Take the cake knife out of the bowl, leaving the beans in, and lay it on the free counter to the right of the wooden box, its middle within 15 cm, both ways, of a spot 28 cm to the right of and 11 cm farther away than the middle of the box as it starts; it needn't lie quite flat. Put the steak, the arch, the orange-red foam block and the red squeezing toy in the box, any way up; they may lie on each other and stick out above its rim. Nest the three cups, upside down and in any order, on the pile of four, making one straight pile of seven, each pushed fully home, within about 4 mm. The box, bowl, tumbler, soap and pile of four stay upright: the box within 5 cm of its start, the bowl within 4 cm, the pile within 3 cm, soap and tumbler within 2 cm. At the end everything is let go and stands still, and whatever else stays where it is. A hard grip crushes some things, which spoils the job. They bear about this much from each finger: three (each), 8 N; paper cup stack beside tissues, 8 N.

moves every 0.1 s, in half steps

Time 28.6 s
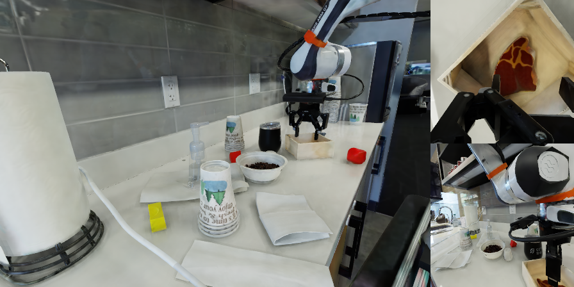C517 R585563447499600501427499569070e608427354

R456366428
R438388404
R428404391
R428412383497504494500
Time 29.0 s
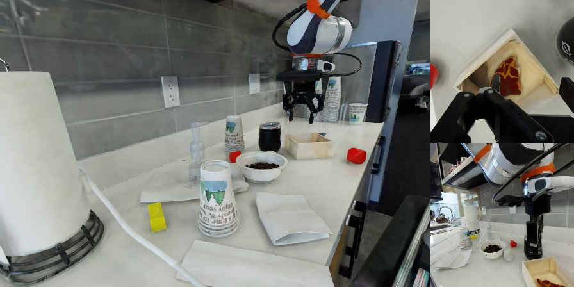C517 R574543438498600501426498567070e612423338

R432414382497506494500
R461438410500506496500
R488462439500508496500
R510484461498508496500
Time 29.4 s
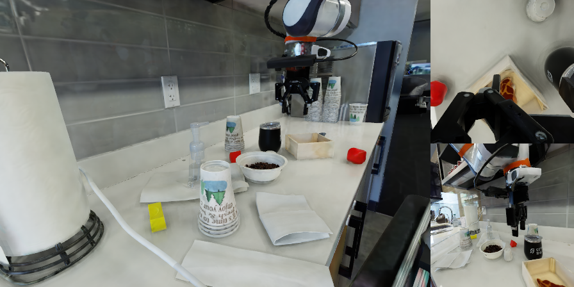C517 R565534428498600501425498566070e615422328

R515496472498508496500
R514498478498508496500
R512496481498508496500
R510494483498506496500
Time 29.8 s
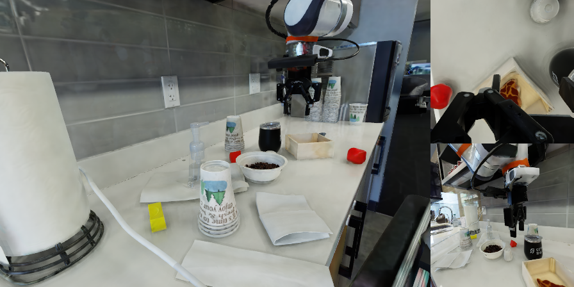C517 R566535426499600500427499568070e615422326

R509494489
R505494493
R504498498
hold
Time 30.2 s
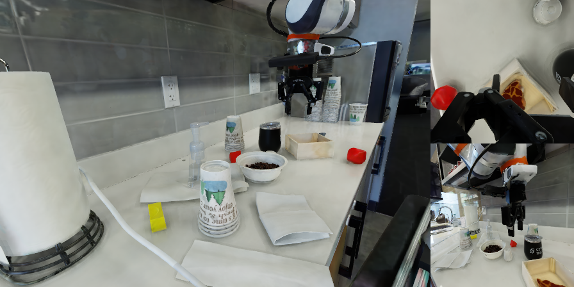C517 R567534424500600500428500569070e616422325

R502502502
R502502504
R502502504
R502500504
R502500504
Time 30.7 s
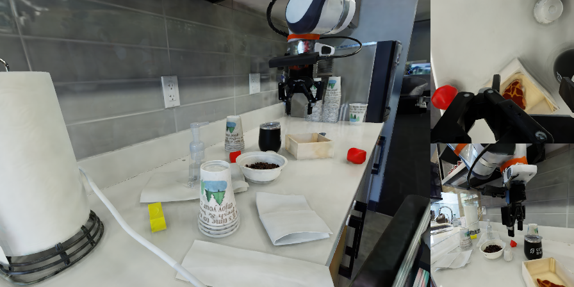C517 R567534424500600500428500569070e616422325

hold
hold
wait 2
R485504508500492500500e493500515
R448512523500474502500e480500544
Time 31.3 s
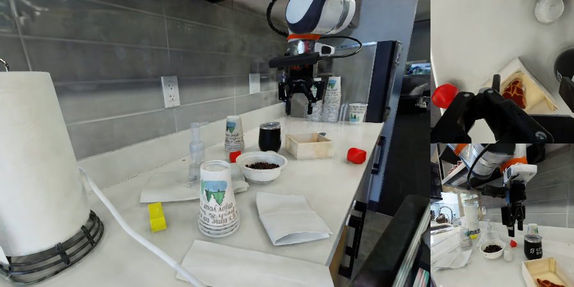C517 R567534424501600500426500568070e615422326

R392528541500448502500e457504587
R331550560498420502500e425514632
R284578566498402502500e390530664
R259606563498394500500e363550673
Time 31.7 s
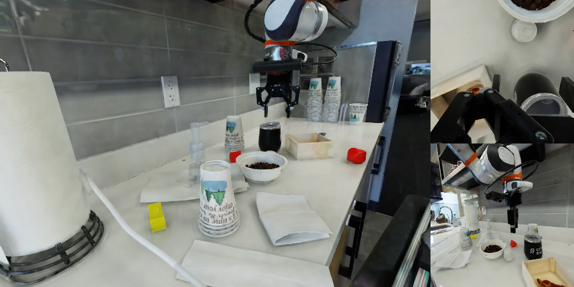C517 R546538428500600500407500537070e608424337

R320592551498422500500e389546634
R331598541498426500500e385558614
R355588535500432500500e395560589
R382570530502442502500e412552565
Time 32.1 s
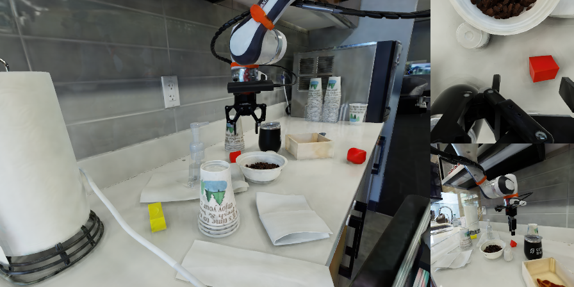C517 R521552430501600498400501500070e593430353

R420546526504462502500e438538543
R456526527504478502500
R481508526504488502500
R491500525504492502500
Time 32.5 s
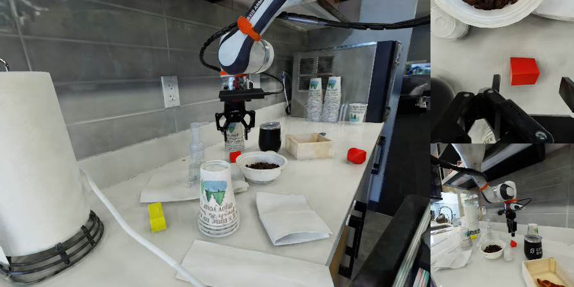C517 R515556431501600498400501490070e588434357

R492500519504494502500
R491502515502494502500
R491504511
R493506509
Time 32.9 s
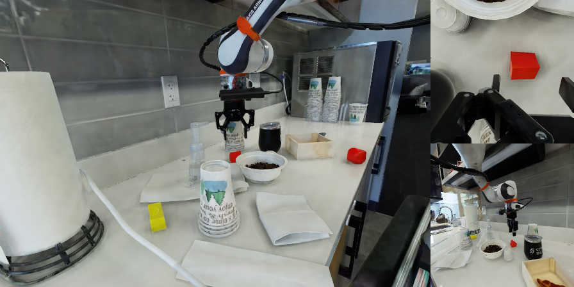C517 R514556433501600500401501488070e587434357

R494506505
R496504502
hold
hold
